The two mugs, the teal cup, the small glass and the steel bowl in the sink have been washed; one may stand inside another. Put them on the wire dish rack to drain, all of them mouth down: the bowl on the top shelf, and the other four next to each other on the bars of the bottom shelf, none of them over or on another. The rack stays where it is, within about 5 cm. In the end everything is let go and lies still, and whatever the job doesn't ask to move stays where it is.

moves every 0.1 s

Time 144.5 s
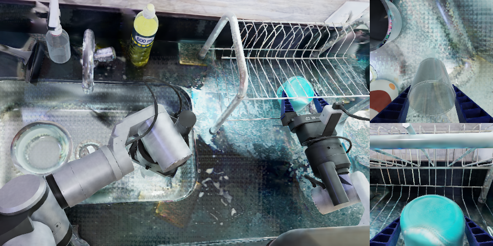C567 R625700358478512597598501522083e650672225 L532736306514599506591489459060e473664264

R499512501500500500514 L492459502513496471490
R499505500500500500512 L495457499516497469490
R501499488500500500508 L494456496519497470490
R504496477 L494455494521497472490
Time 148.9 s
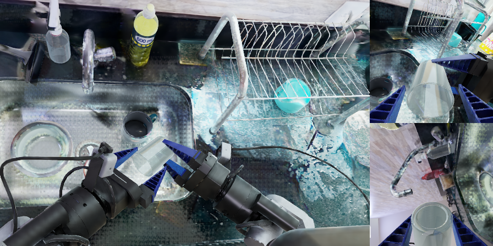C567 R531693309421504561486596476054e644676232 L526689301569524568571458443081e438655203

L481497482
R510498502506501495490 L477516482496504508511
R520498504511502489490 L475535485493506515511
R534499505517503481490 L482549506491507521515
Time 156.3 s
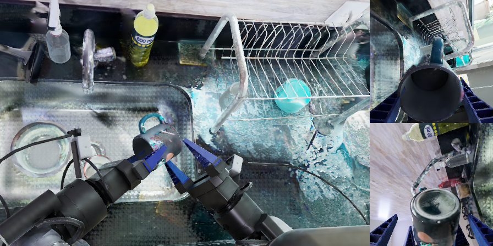C567 R537687308431490572473596488102e638679217 L527684305567522571538408492082e448666198

R488497516
R491498512
R496499507500500500482
R499499503500500500482
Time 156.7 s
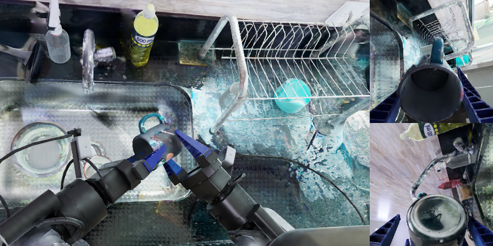C567 R533686312431490572473596488091e635681220 L527684305567522571538408492082e448666198

R501500501500500500472
R501500501500500500481
R501499501501500500489 L499501500500500500522
R501499501501500500489 L499501500499500500522
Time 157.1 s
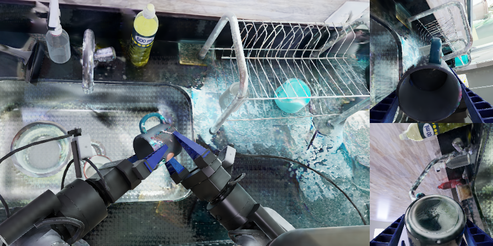C567 R534687312431490572474596488079e635681220 L527683305567521571537408492094e447665197

R500499500500500500489 L490499492499500501516
R500497500 L483496484
R510498500504502495490 L470507479495503505500
R520500499507503489490 L461519478491505510500
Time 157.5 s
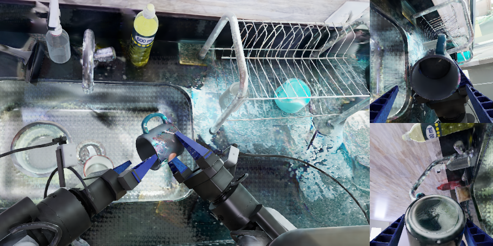C567 R536687312432491572479597492079e637680219 L519684297569527567541409495103e441655195

R534502498511504481490 L460538491486508519500
R544501498514505475490 L466552502481510525500
R549501499515505472490 L473551510482511527500
R550500498515505471490 L480548510483511527500
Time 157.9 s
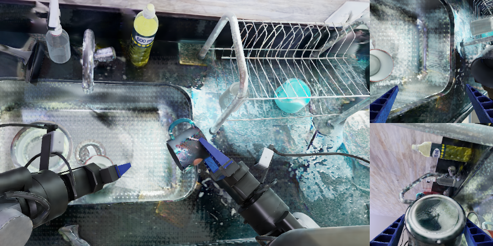C567 R552688312434498575510599512079e646673213 L507702296563561548566425508103e431643209

R550499498514505470490 L484545511484512528500
R550499499513506470490 L488542511485512529500
R550499501513506470490 L492539511487512529500
R550500502512506470490 L494537511487512529500
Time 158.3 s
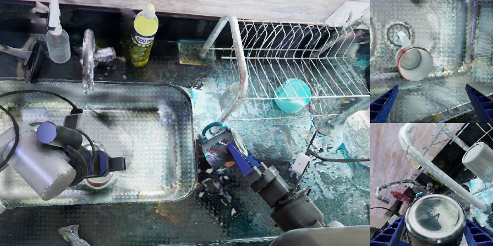C567 R575688313443509582557576531079e654662203 L501723300532593517594467507103e438649240

R550499505511506469490 L495531509488511527500
R550498508510507469490 L496526508491511524500
R549497514510507470490 L496519505493508518500
R548497517511508469490 L497513503495506513500
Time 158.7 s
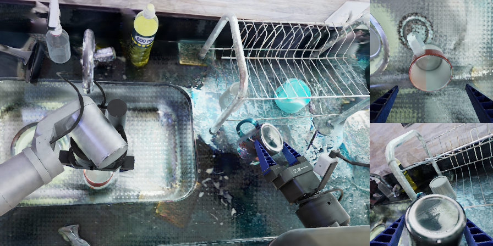C567 R596687318457517589586537534079e656657198 L499732303504600501600496496103e451653258

R543497518509507472490 L497506502498503507500
R538498518507507477490 L499502500
R528498515506505482490 L497501500
R521499511504504487490
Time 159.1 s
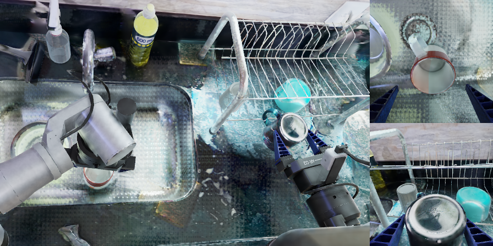C567 R608686325469517594595508530079e655658198 L499733303500600500600500494103e454654261

R511499506502502493490
R504499502
hold
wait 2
R499499509 L501508500
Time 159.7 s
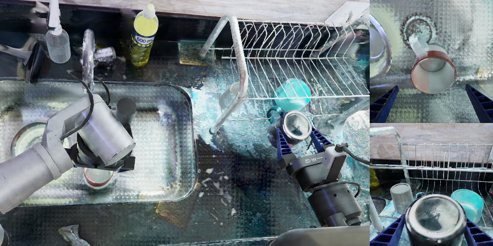C567 R611686327472517594596501528079e655659200 L499734303500600500600500494103e454654261

R496498517501499501490 L502516500
R491498525502498501490 L504523498
R490499528502498501490 L502526498
R490499531502498501490 L501523497
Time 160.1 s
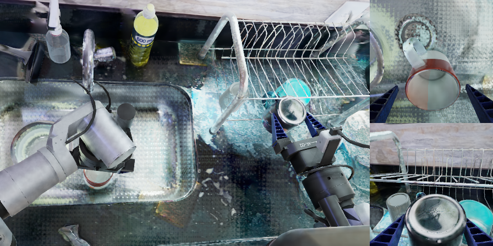C567 R608685335470515594595502530079e656663209 L499741304500600500600500494103e456657260

R491501531502498500490 L500518497
R491503529 L501510498499500500479
R491505526501498500490 L501504499499500500479
R494509521 L501501499500500500470
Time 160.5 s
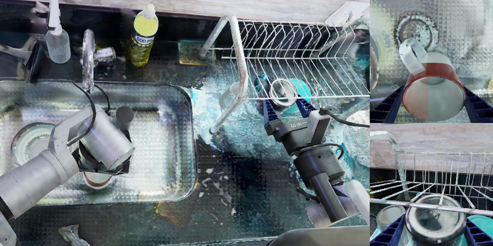C567 R603686348468512594595502532079e654667222 L499746303499600500600501494080e458659260

R496511517 L502500499500500499480
R498515514 L503486499501500498488
R499518513499499499490 L504472500501499497488
R500519508 L513461503508498486488
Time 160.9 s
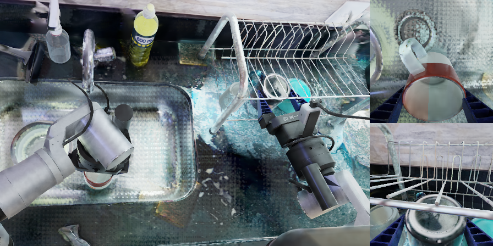C567 R602693353467513593594502533079e652670227 L500739303505600502600495495077e453656257

R500516505 L522456504515497475490
R500510502500500500514 L523458499518497471490
R500504501500500500512 L525460497519498471490
R504497488500500500508 L525459495521499472490
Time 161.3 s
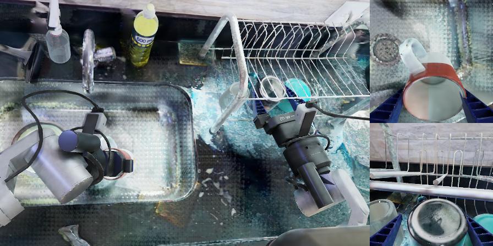C567 R602695354467513593594502533089e651671226 L510722304542586530591459492077e438652237

R509495475 L525458495522499473490e480497439
R500494460495498507507 L526455493524499475490e489500440
R489493452491496515507 L525452493525497476490
R475496456487494522510 L523453492524498480490
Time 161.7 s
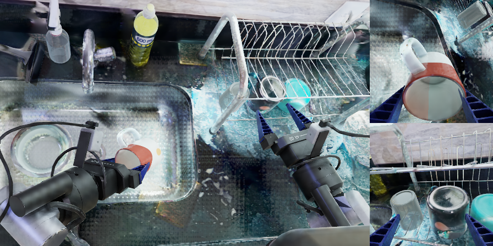C567 R601692338461516591591520536097e656665215 L520703302565551557573437473077e434651215

R464500463485493527507 L521456492522497483490
R457501467483492530505 L517464493517497487490
R455503469482493530500 L513473494512498491490
R455502471481494529500 L507486497507499496490
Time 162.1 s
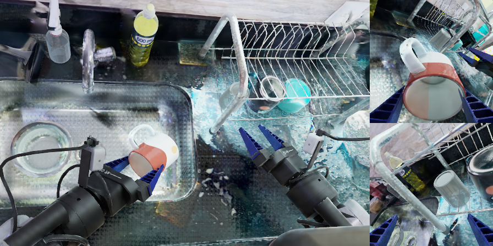C567 R584692324445518581569565532102e660659214 L526691300568527568565435461077e437653205

R454502472480494530500 L503493499502499498490
R455501473480494529500 L501496500
R455501472478494529500 L502495501
R456501472477495528500 L502496501
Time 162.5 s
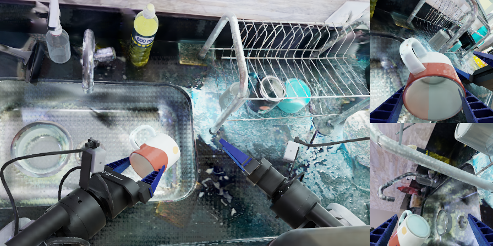C567 R565692312431516571532594509102e661659218 L526691300568526569565435461077e437654203

R456501472477495527500 L501495501
R459500474478496525500 L500496501
R464501477479496522500
R473501483484497516500
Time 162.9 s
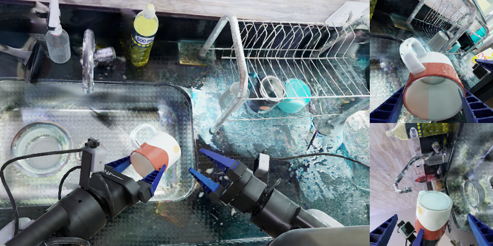C567 R550691302423512562499598479102e659663222 L527690300568525569565435460077e437654203

R481502487488497510500
R491503493494498505500
R498503497
R501504499
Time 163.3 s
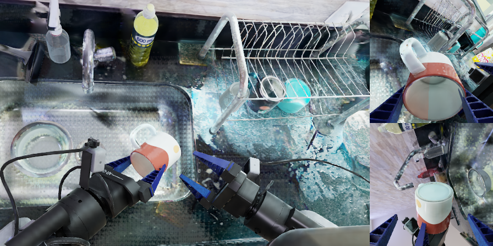C567 R546690299420511560492596472102e658664224 L527690300568525569565435460077e437654203

R501503499
R501503499
R500503499
R500503499
R500502499
hold
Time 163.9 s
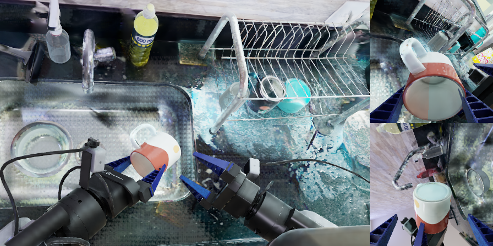C567 R546691299420512559493596472102e657664224 L527690300568525569565435460077e437654203

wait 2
R495501504
R489501508499501500500
R482501514
R479502518
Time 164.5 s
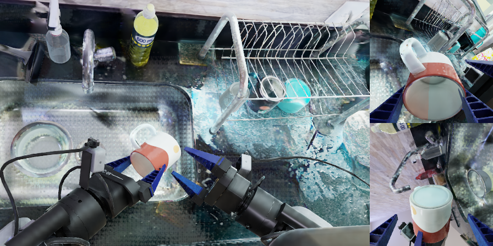C567 R541692303421513560493595470102e653669225 L526690300568525569565435460077e437654203

R480502518
R481503516
R485502513
R489502510
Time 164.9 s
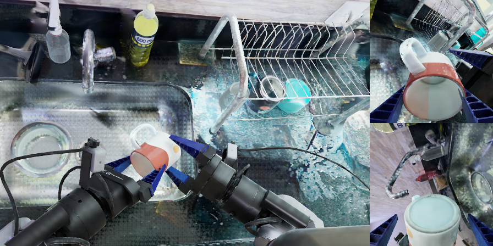C567 R534693308421513560493595470102e645675229 L526690300568525569565435460077e437654203

R494501505500500500479
R498500501500500500479
R499500500500500500471
R499500501501500500481
